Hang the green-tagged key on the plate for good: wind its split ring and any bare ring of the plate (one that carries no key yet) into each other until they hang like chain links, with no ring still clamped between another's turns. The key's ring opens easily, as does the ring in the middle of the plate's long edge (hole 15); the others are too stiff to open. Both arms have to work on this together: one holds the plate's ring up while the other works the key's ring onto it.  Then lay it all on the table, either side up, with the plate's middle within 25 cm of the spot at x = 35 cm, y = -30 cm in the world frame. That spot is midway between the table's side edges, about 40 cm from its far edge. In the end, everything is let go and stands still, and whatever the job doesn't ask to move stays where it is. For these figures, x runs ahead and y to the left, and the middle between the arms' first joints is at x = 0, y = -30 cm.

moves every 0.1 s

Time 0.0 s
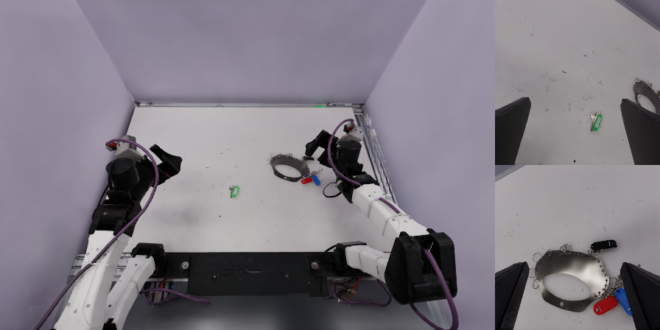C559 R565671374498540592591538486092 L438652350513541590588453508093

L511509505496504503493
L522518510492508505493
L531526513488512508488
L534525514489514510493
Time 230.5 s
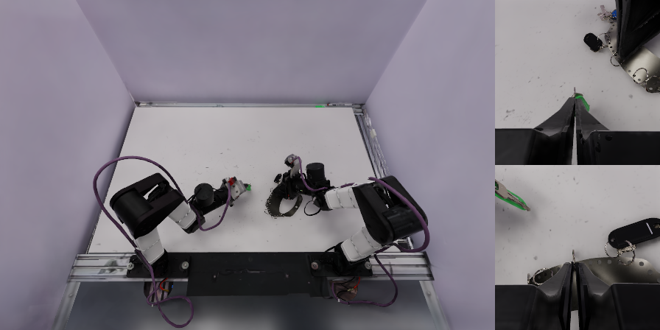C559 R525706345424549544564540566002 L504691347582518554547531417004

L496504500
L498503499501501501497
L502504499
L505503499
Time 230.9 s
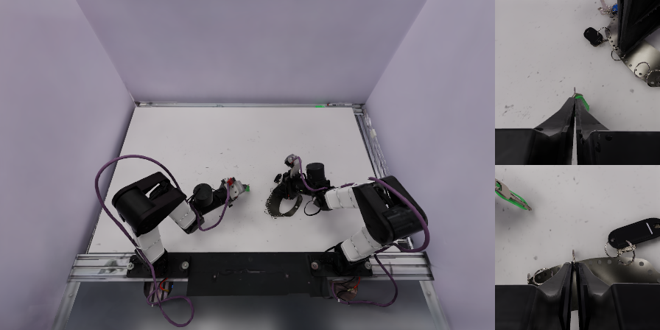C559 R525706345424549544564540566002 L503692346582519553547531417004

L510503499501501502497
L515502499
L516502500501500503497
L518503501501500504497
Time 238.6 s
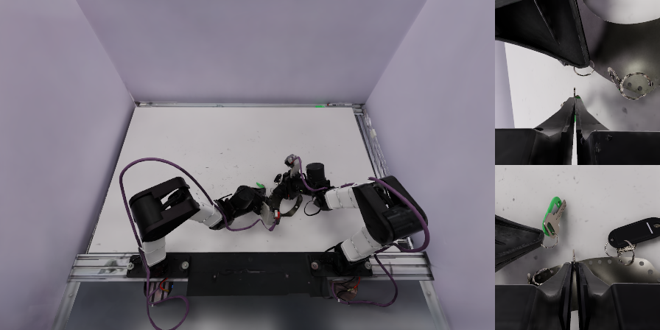C559 R525706345424549544564540566002 L523703344572548550482583447004

L499503500
L500503500
L500503500
L500503500
L500502500
hold
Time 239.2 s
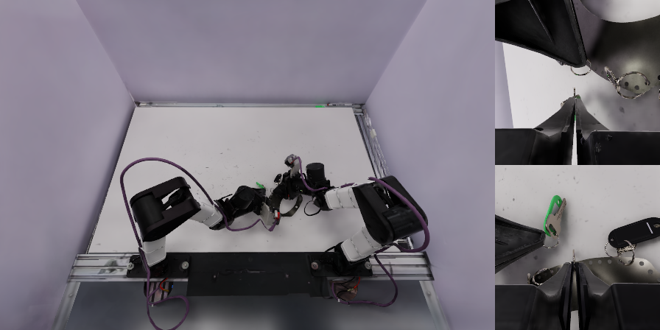C559 R525706345424549544564540566002 L522703344572548550482583447004

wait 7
L502500500
L503501500
L505501500500499500497
L505501500
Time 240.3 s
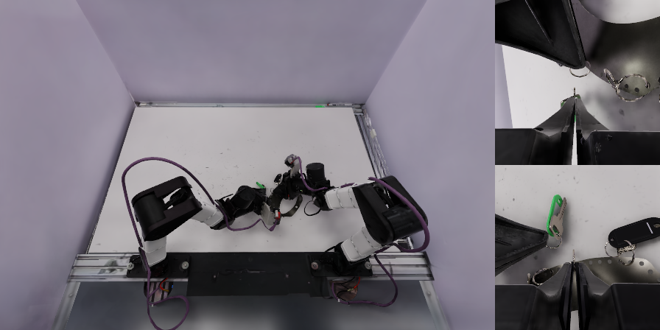C559 R525706345424549544564540566002 L523704344572548550482583447004

L505501500
L506501498499499501497
L506502497
L506502497
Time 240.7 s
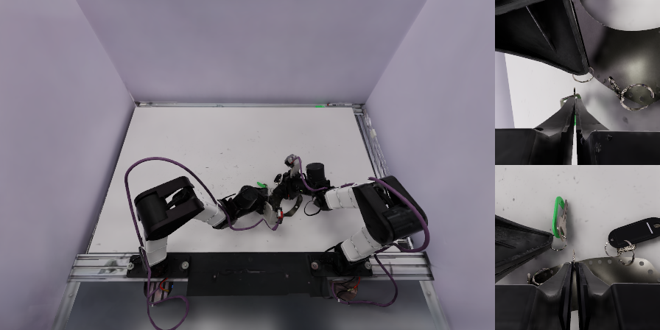C559 R525706345424549543564540566002 L525704345571548551482583447004

L503503497
L501505497
L500504497
L501502497
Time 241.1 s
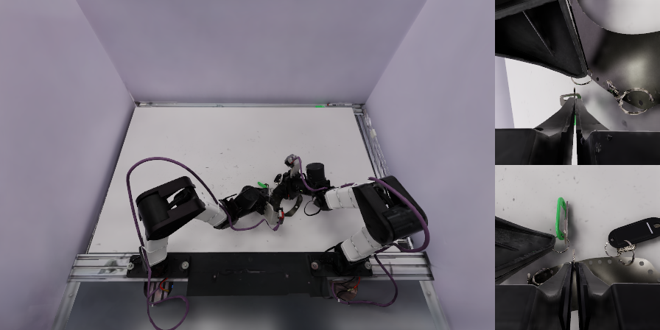C559 R525706345424549543564540566002 L525704345571549551481583447004

L501501497
L501501497
L501501497
L501500498
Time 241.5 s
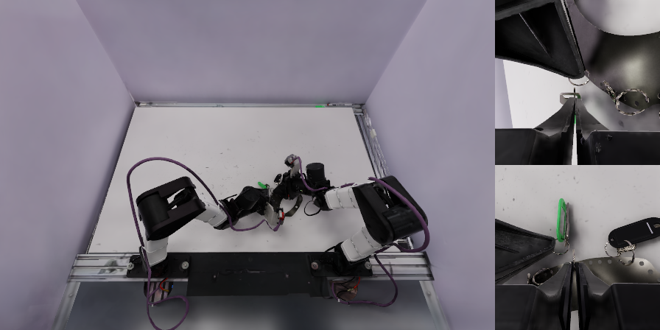C559 R525706345424549543564540566002 L525705344571549551481582446004

hold
hold
hold
hold
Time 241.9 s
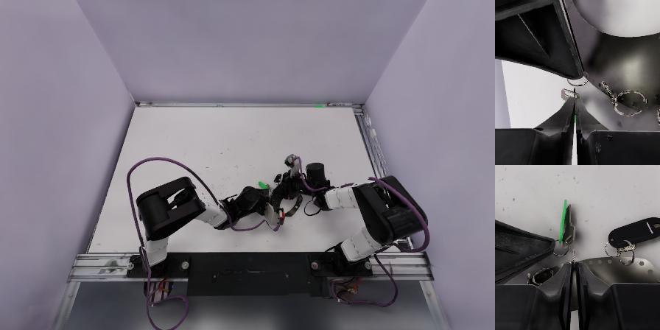C559 R525706345424549543564540566002 L525705344570550551481582446004

hold
hold
hold
hold
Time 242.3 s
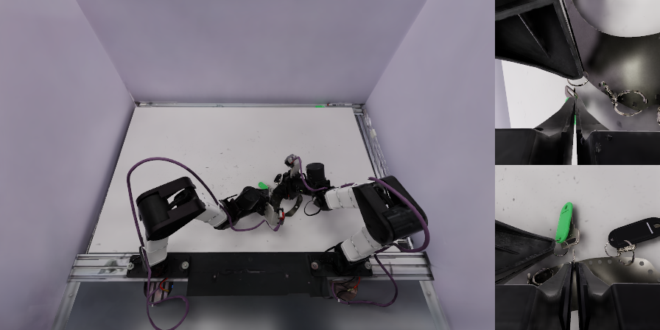C559 R525706345424549543564540566002 L525705344570550551481582446004

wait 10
L501500500
L502501500
L502501500
L503502501
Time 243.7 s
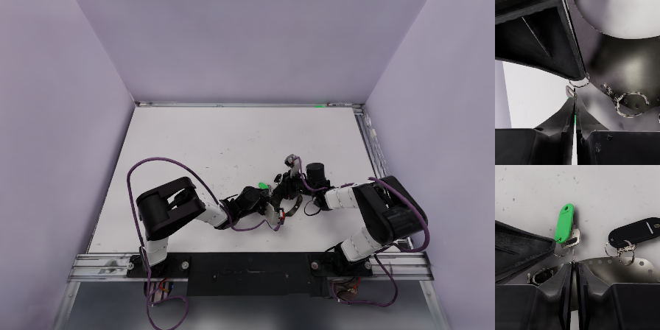C559 R525706345424549543564540566002 L526704344571549551482582446004

L503504501
L503505502
L501507501
L500508500
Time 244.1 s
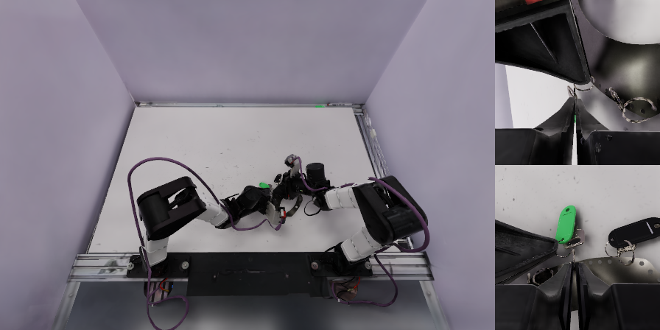C559 R525706345424549543564540566002 L527704345571548551482583446004

L499508500
L499507500
L499507499
L499507499
L499507498
